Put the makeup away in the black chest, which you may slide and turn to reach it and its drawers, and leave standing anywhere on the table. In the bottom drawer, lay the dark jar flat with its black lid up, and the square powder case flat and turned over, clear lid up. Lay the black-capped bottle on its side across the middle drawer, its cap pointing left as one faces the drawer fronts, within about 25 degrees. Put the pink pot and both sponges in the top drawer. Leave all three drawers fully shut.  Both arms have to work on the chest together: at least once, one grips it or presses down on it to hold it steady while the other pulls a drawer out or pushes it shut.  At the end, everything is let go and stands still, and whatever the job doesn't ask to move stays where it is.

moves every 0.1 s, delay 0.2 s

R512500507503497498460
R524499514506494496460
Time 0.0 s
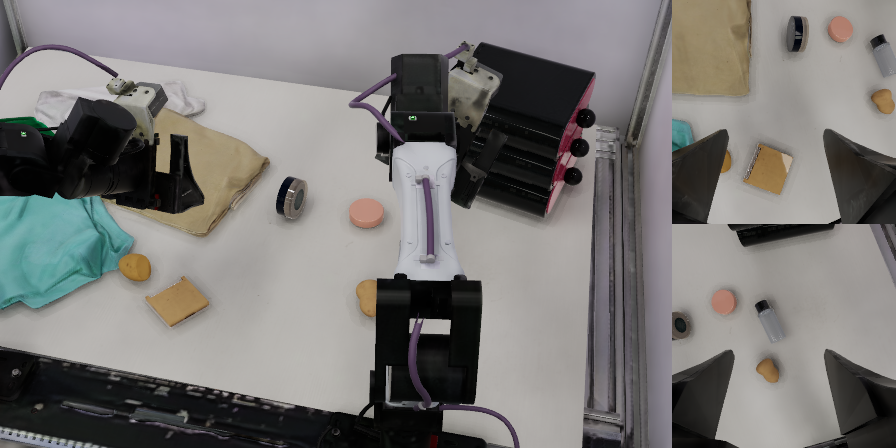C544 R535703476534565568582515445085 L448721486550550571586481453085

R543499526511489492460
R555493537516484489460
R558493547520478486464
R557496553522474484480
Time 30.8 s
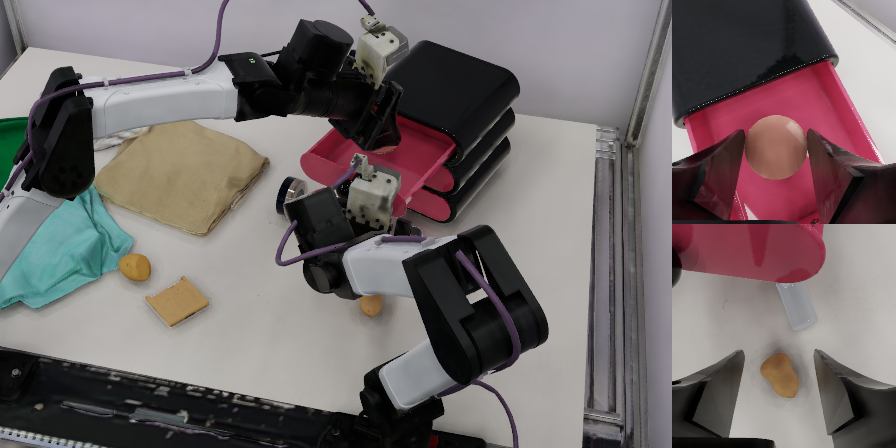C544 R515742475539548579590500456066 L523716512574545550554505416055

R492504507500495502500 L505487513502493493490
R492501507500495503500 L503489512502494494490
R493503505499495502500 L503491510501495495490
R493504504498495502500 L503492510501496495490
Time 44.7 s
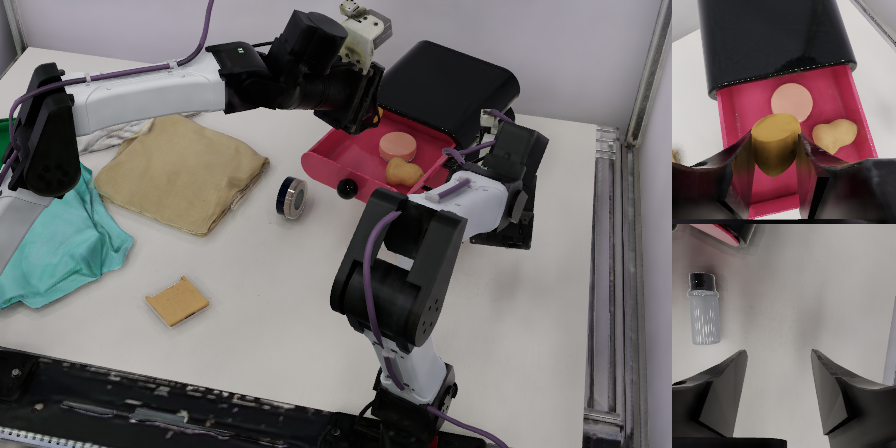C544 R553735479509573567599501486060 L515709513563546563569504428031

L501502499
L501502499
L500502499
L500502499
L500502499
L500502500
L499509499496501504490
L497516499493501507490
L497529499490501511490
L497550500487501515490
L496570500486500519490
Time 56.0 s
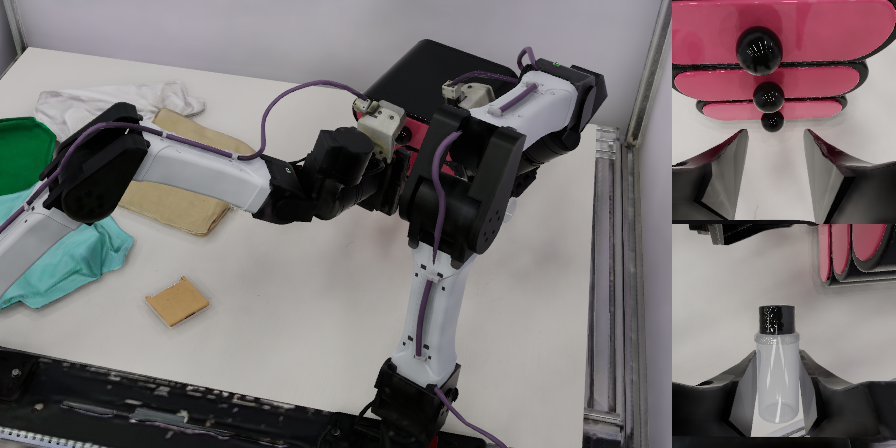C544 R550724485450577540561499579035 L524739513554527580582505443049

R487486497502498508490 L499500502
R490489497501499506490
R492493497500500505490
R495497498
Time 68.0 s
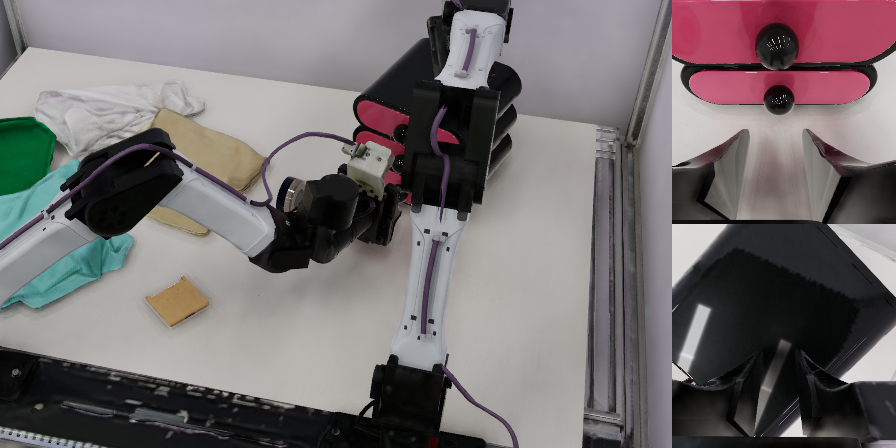C544 R544712538486572568598501519031 L522754515553516583584504446047

R501507496497501500500 L500502500
R501507496497501500500 L500502500
R501507496497501500500 L500502499
R501507496497501500500 L500502499
R501507496497501500500 L500502500
R501507496497501500500
R501509496497501500500 L503503505
R501512496497501500500 L507504509
R501512496497501500500 L514504517
R501511496497501500500 L521505525
R501511496496501500500 L520513528
R501511496496501500500 L512529527498499505500
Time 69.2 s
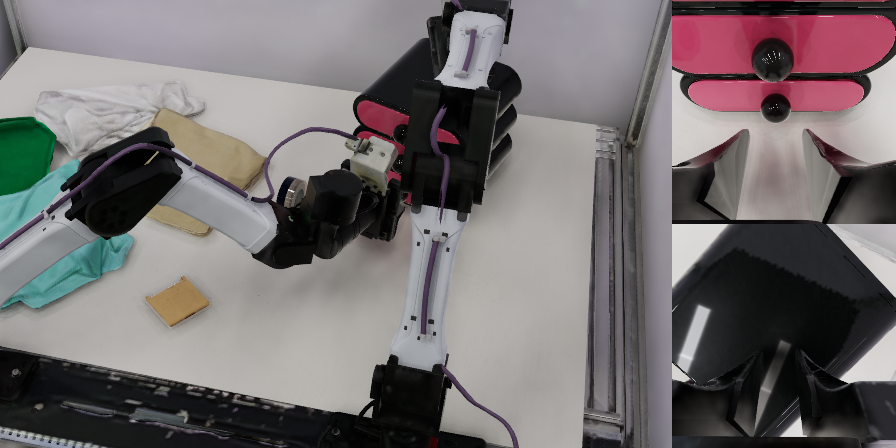C544 R544712538486571569598501519031 L525750516553514583584503446047

R501511496496501500500 L503538518497499508500
R501511496496501500500 L500536510497500507500
R501511496496501500500 L500529505498501506500
R501511496496501500500 L501522504499501504500
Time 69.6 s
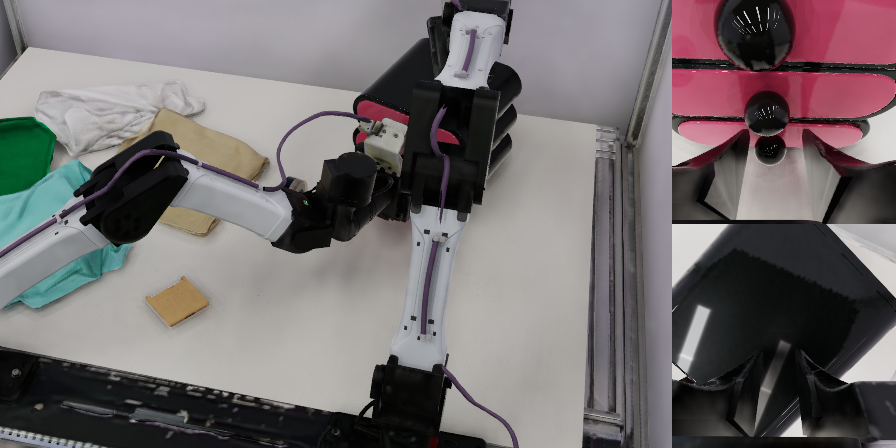C544 R544712538486571569598501519031 L530750523552513584585502447047

R501511496496501500500 L501521504499501503500
R501511496496501500500 L501520504
R501511496496501500500 L500520504499500502469
R501511496496501500500 L499515504499500502469
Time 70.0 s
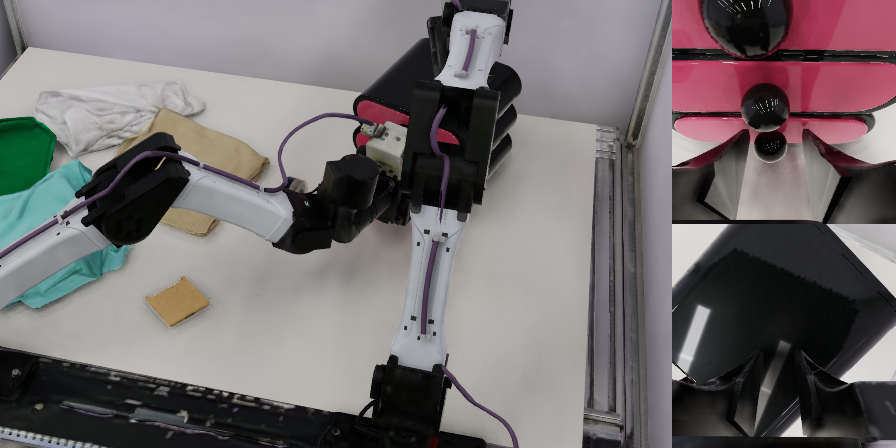C544 R544712538486571569598501519031 L530752523553515584584503446047

R501511496496500500500 L499507503499500501476
R499511497496500500500 L501505498499501500486
R499511497496500500500 L500505498499501500486
R499511497496500500500 L500505498499501500486
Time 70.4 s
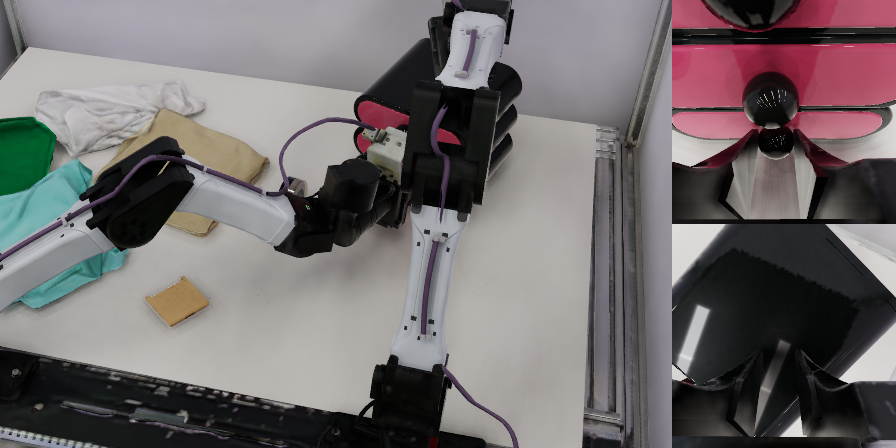C544 R544712538487571569598500518031 L530755524552516584585505447030

R499511497496500500500 L495504490
R499511497496500500500 L490504482
R499511497496500500500 L480504468
R499511497496500500500 L472504455
R499511497496500500500 L465503450498499503490
R499511497496500500500 L464503448498498503490
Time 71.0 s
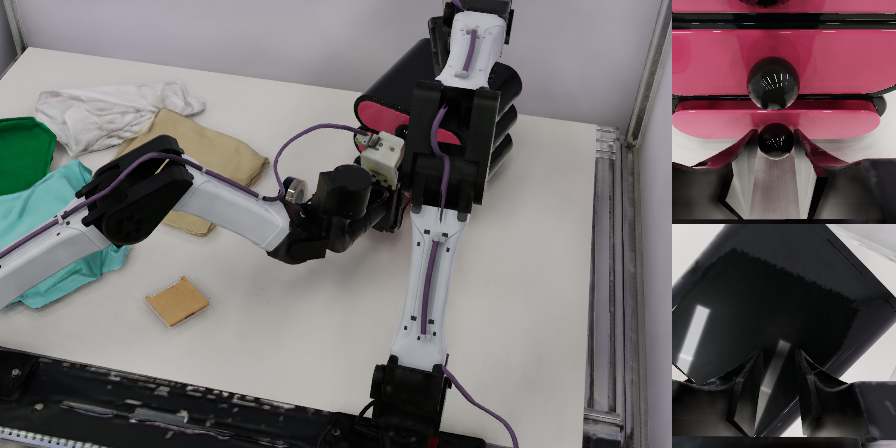C544 R544712538487571569598500518031 L527755520554514583584503446030

R499511497496500500500 L465502449499498503490
R499511497496500500500 L465502450499498503490
R499511497496500500500 L467502453499498503490
R500511497496500500500 L469501455499498503490
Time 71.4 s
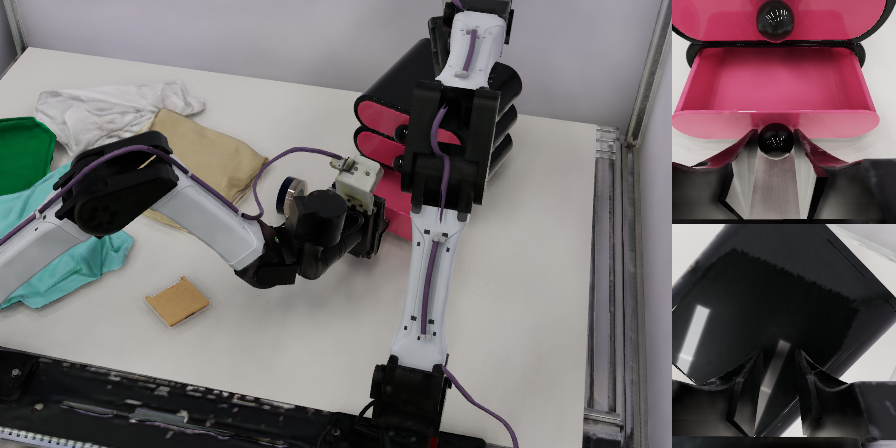C544 R544712538487571569598500518031 L518755506554514583584503445030

R500511497496500500500 L474501463499498503490
R499511497496500500500 L478501469500498503490
R499511497496500500500 L484501479500498503490
R499511497496500500500 L488500486500499503490
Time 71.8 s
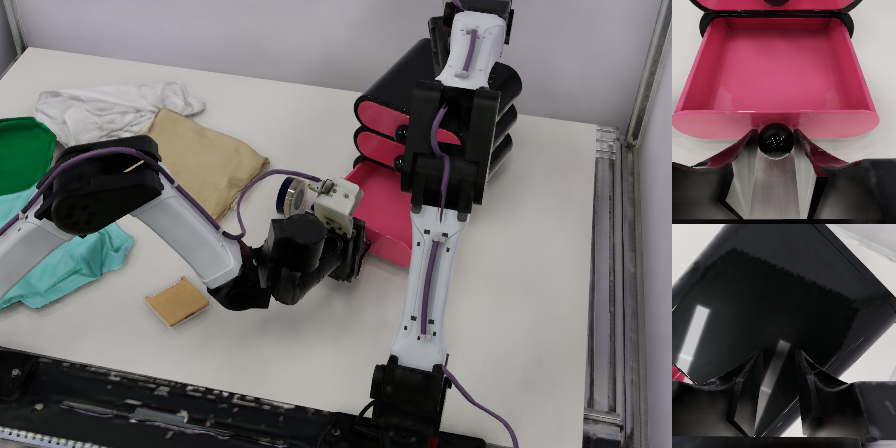C544 R544712538487572569598500518031 L511754495553515583584503446030

R499511497496500500500 L490501490499499503490
R499511497496500500500 L491501491499499503490
R499511497496500501500 L491501491499499503490
R499511497496500501500 L491501491499499503490
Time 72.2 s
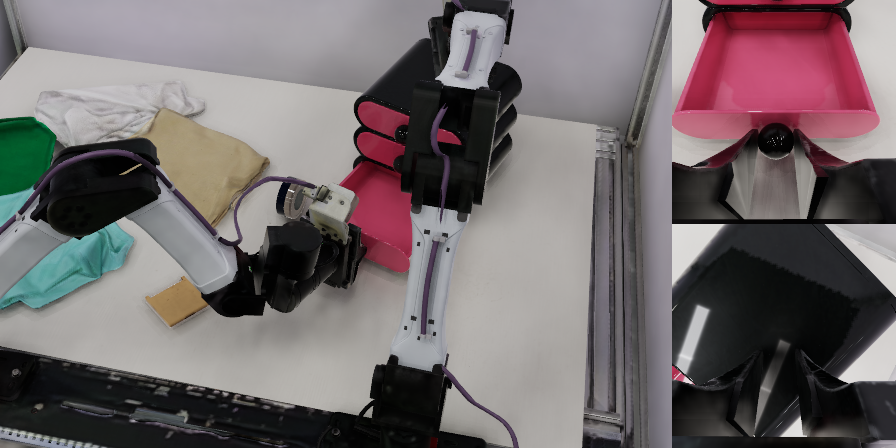C544 R544712538487572569598500518031 L510754493553514584584503446030

R499500497496500500500 L492500492499499503517
R499489497496500500500 L494500496500499503517
R491475489500497502540 L495500497500499502515
R483461483506493503540 L501489502501499497500
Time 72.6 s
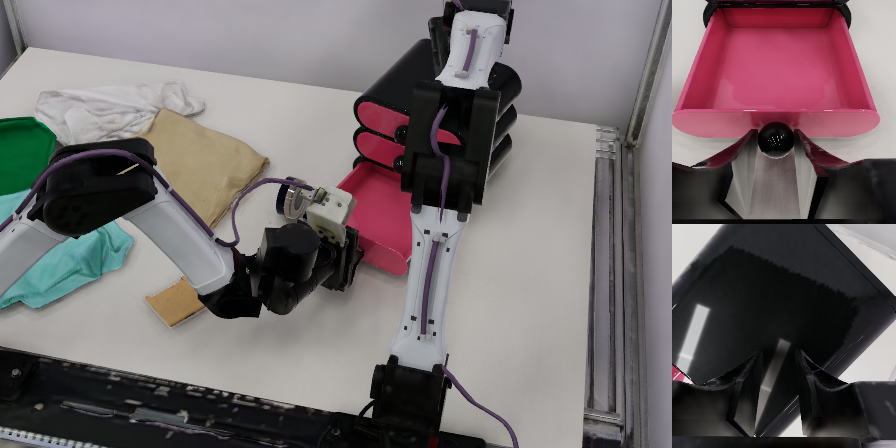C544 R544712537488573567598501517031 L508756491553517583584505446038

R465462465516486507540 L497477499502499494539
R450462450525481509516 L491472492502501495539
R436461440533475512511 L477471485501511501529
R430454448540472513500 L470471481500521506500
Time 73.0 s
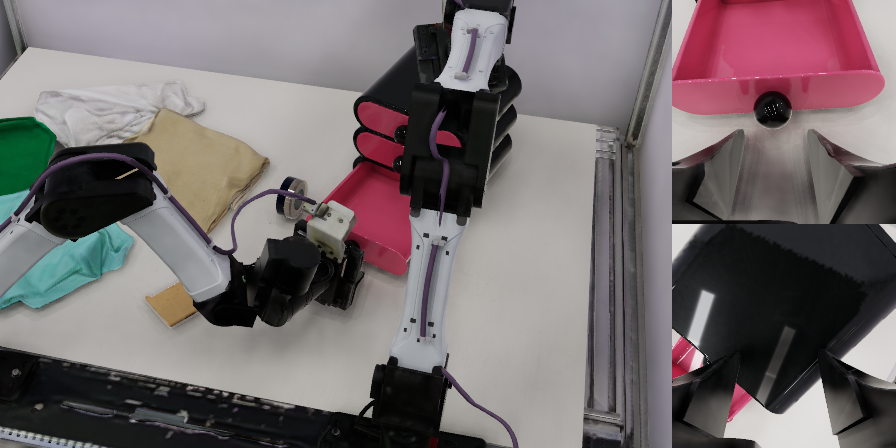C544 R542713527484576563598504520077 L506759488553521582583509444069

R426452458544469515500 L467476480499533513500
R427449462546468514500 L470481481499541517500
R434438471549470512500 L470489485499545521500
R439429475551472510500 L467498485499547524500
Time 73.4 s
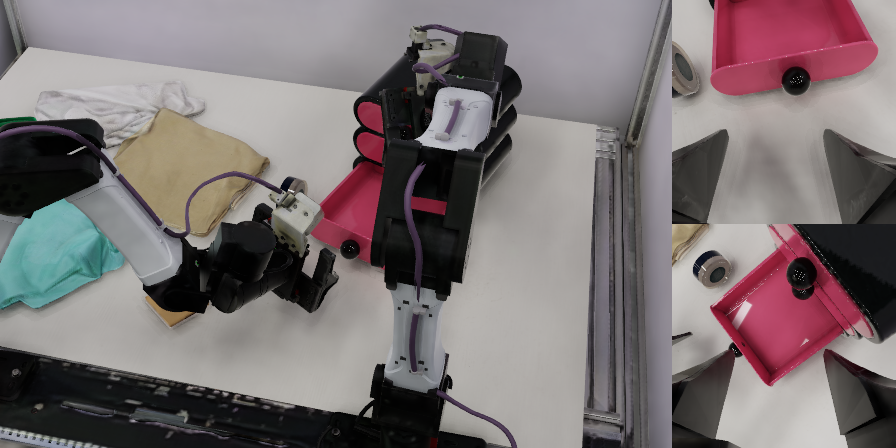C544 R526717499463565567592516535084 L494751482564527572571514431085

R454429490545477507500 L465504480499550526500
R466436500537481504500 L464506474498553527500
R476441509530485501500 L461508472498554528500
R481448511525488500500 L458510470497554529500
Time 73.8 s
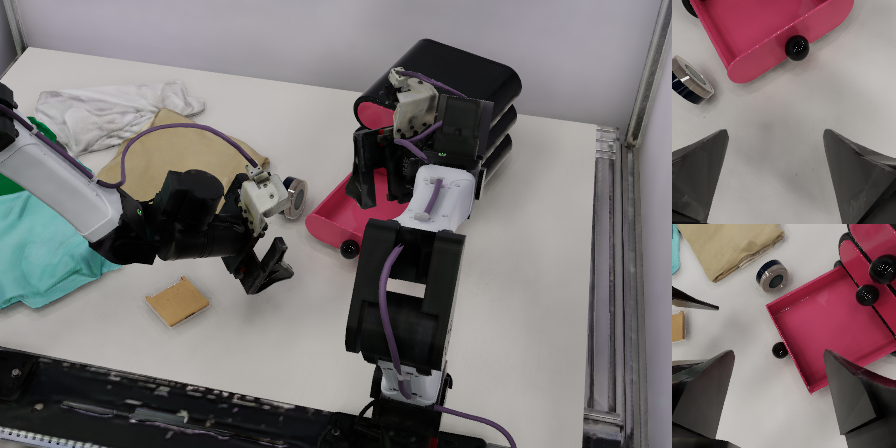C544 R514714487447542574584515552084 L481746481578543545539523411085

R483453509522489499500 L455510469496554529500
R485454508521490499500 L457504470495554527500
R486455508521490499500 L456498471495554525500
R486456508521490498500 L453497471494554525500
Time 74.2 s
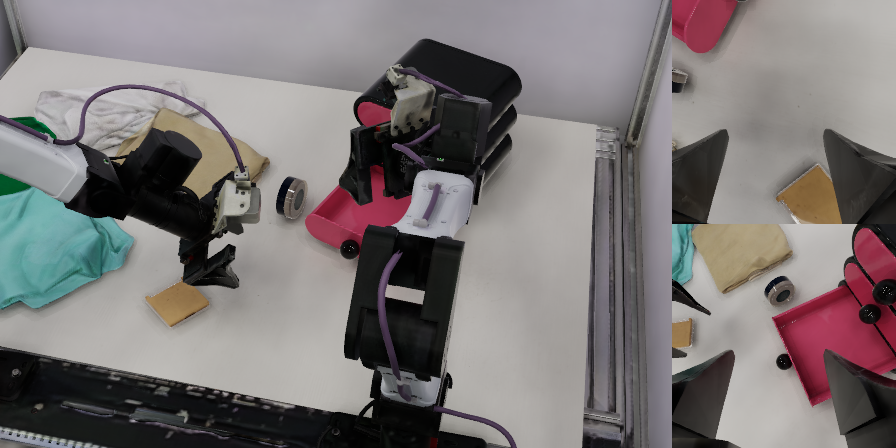C544 R512712488444537574582514555084 L467747477574566510491525403085

R488457508520491498500 L450502470493553525500
R492462508518494498500 L448510471492552525500
R497467508515496498500 L457526474491541521500
R500475508512499498500 L468534478490530515500
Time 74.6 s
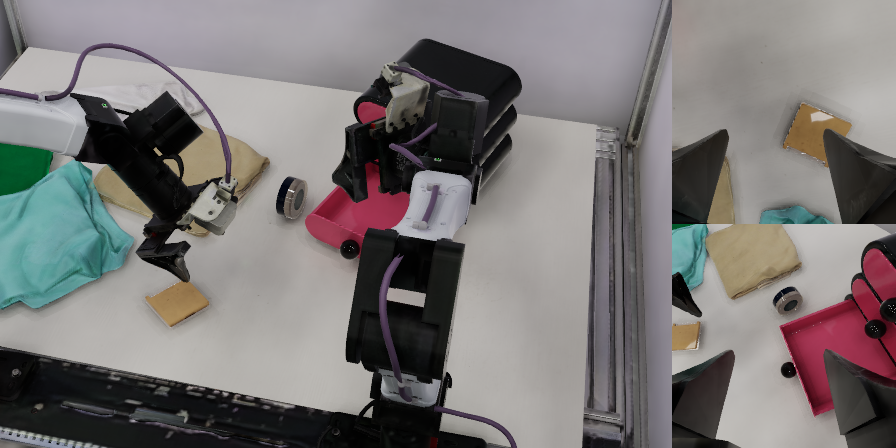C544 R509708487439531573578511561084 L454743473554582482446517418085

R501484507508500498500 L483525484491518507500
R502494505504501499500 L495515490493511502500
R502499503 L499509493493506500500
R502502501 L499509493493504500500
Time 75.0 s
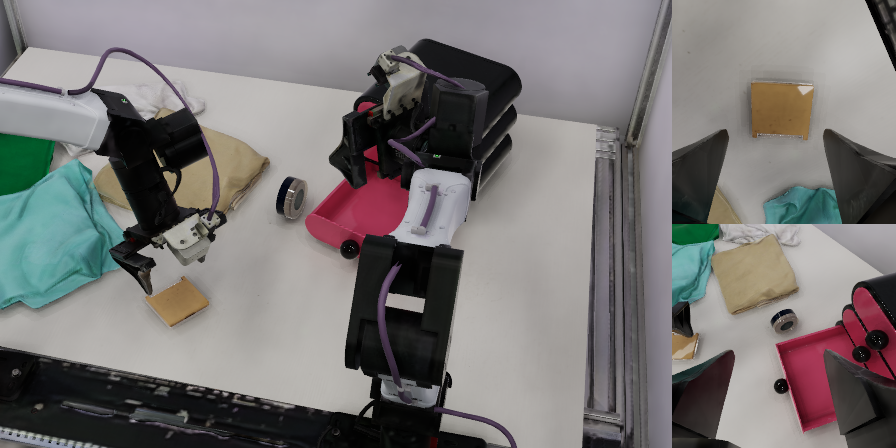C544 R508701489437524574577503564084 L445750470533589467424504435085

R502503501 L500509493493503500500
R502504500 L500509493492502500500
R502504500 L500508494493502500500
R502504500 L500505495494501500500
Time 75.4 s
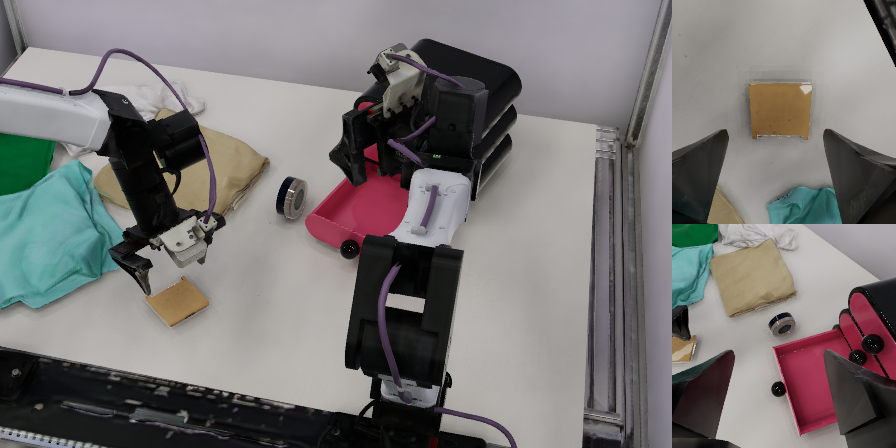C544 R508700489437523574577502564084 L445750469532588466422504438085

R501504500 L501500496497501499500
R501503500 L502498497
R501503500 L501498499
R501503500
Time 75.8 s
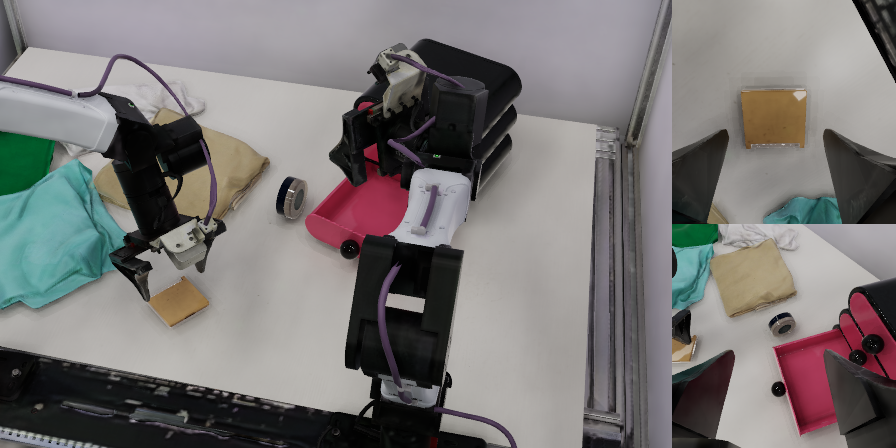C544 R508700489437523574577502564084 L444752468531587461421500438085

R501503500
R501503500
R501503500 L504505504502500499500
R500503500 L507510508503501497500
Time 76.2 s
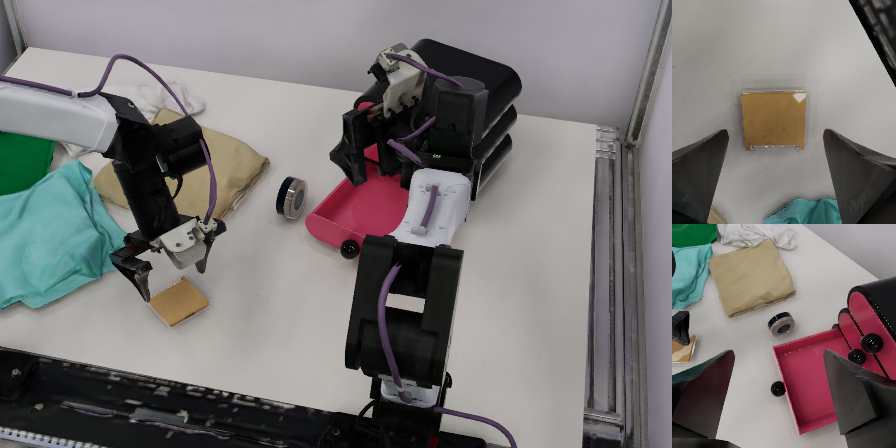C544 R509700489438523575577502564084 L444752468531586460421500439085

R500502500 L507518508503501497500
L506525507502500498500
L503527505
L503525504
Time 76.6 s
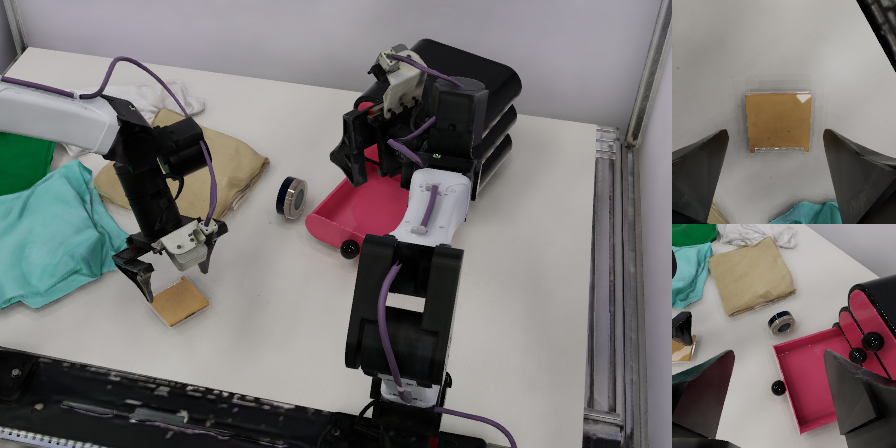C544 R509701489438523575577502564084 L445754468532586461421502439085

L501520504501500499500
L500517503500500500500
L500512503
L501508503
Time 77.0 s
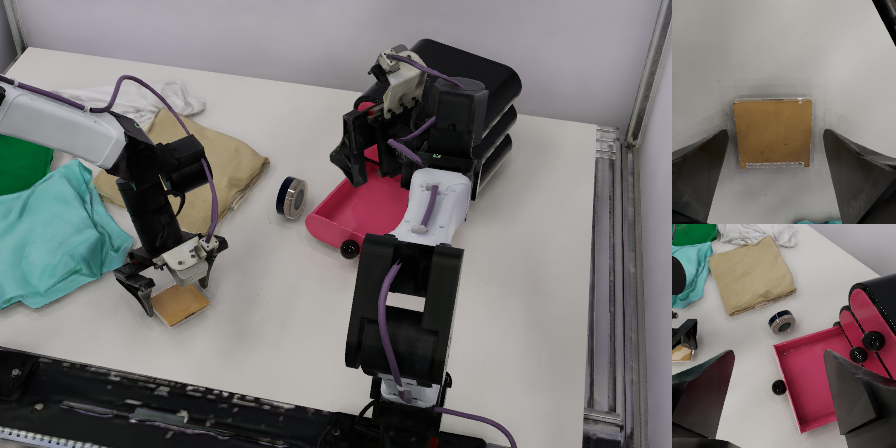C544 R509701489438524575577503564084 L444761468531586460421500439085

L501505502
L502504503
L502504502501499500470
L501503502501499500470
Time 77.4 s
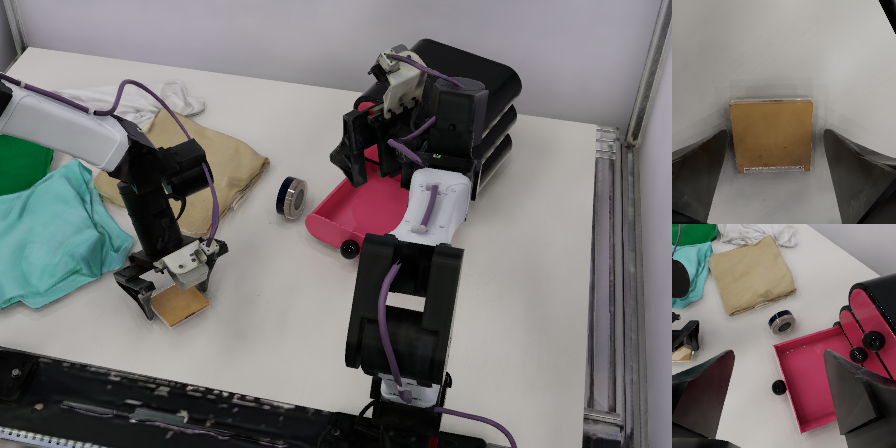C544 R509701489438524575577503564084 L444762468531586459420500439085

L501503502501499500477
L500503501500499500488
L499503501500499501488
L499503501500500501488
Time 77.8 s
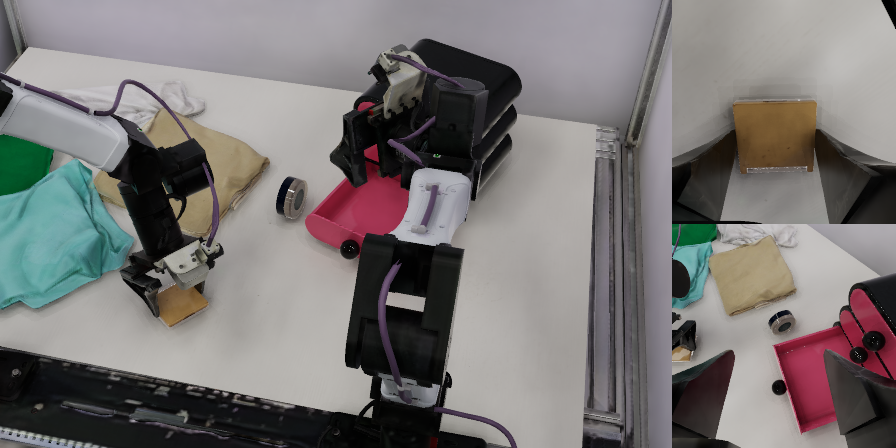C544 R509701489438524575577503564084 L444762468531586460420500439068

L499492501
L499481501
L501464503495496500490
L504447506491491498490
L510440512483484495490
L511442511476479493490
L510448507470476493490
L510455504467475494490
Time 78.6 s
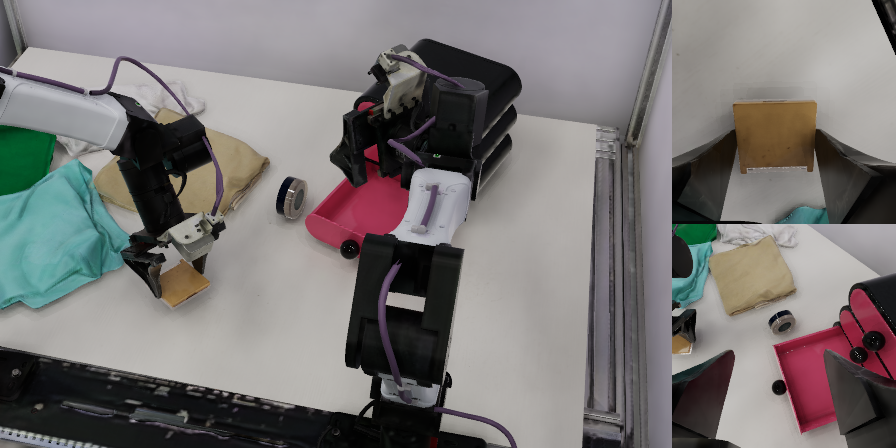C544 R509701489438524575577503564084 L446754472536583456427496432068

L512459502464475494490
L514458503464475493490
L516454505464474492490
L517452507465473491490
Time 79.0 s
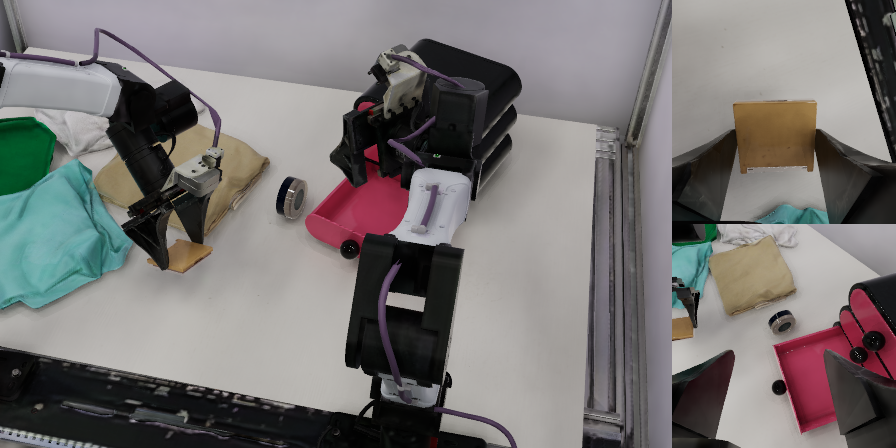C544 R509701489438524575577503564084 L448745477552567448446479419068

L518451508465473490490
L519451511465473489490
L519452512465473489490
L518452512465473489490
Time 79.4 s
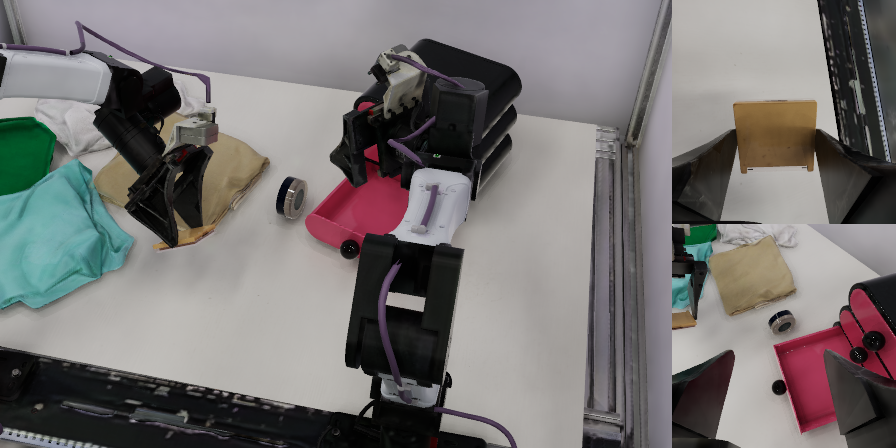C544 R509701489438524575577503564084 L451737480570548447468455417068

L518447514467473488490
L520439519471474486490
R487498499502495501500 L521435523472473484490
R475496499504490502500 L520435526471472484490
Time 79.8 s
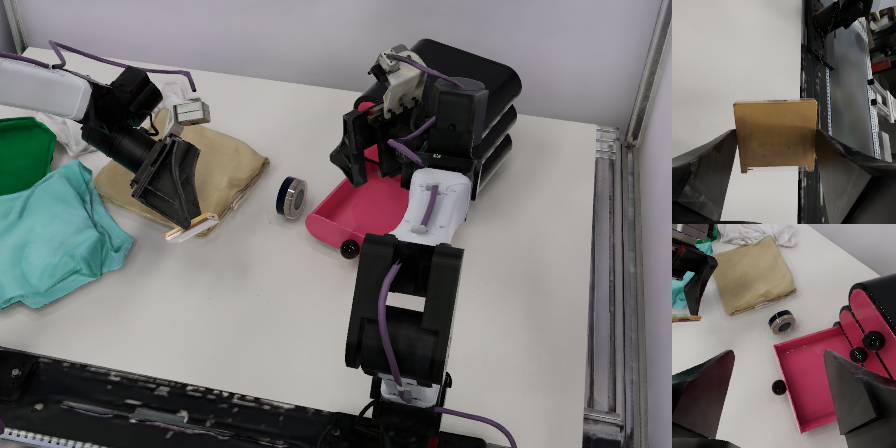C544 R509701489438524575577503564084 L454732482585530457490428431068

R454493498508481504500 L518434527469470485490
R439491497510475506500 L518430528467467484490
R430490496512471508500 L517426530466464484490
R428491494512470509500 L517423533467461484490
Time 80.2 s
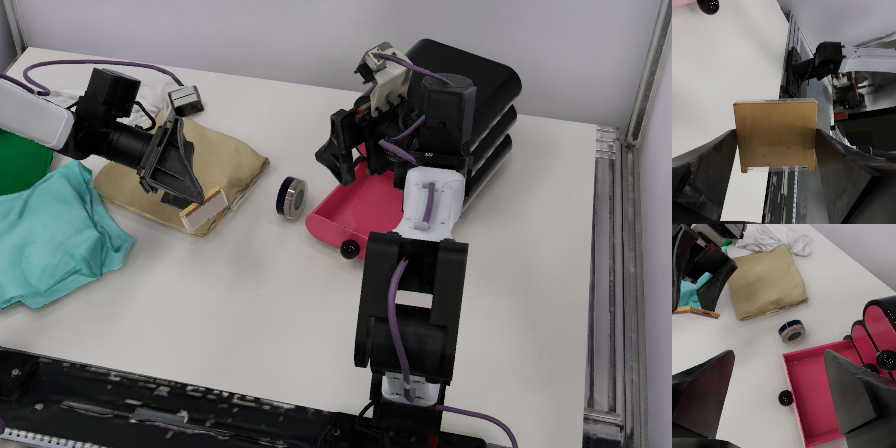C544 R501699489430520568570501572084 L458727486594517471500413451068

R439491494512474508500 L516425533470462484490
R450491495511479507500 L515429530475466484490
R472491496508487505500 L511442522486477486490
R486493497506494503500 L507457515494485489490
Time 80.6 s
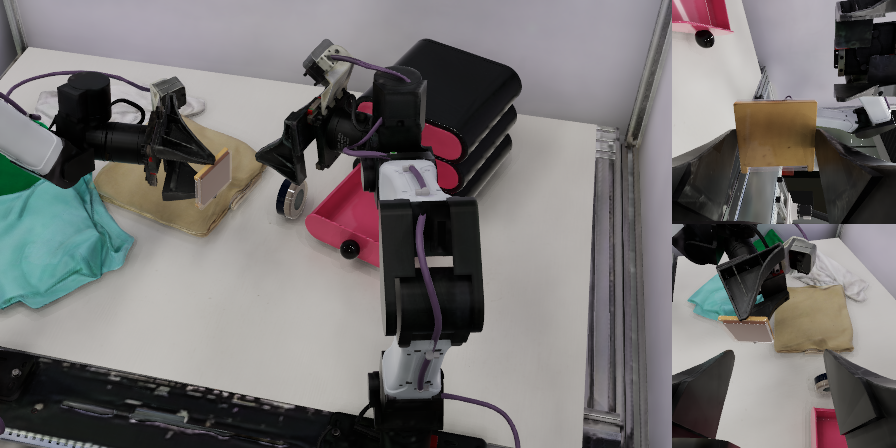C544 R480698489411509545545498589084 L461716493600508498507402483068

R496494497504498502500 L504468511500490492490
R498496498 L503473507503493494490
R499498498 L502475505505495494490
R499500498 L502475503506495494490
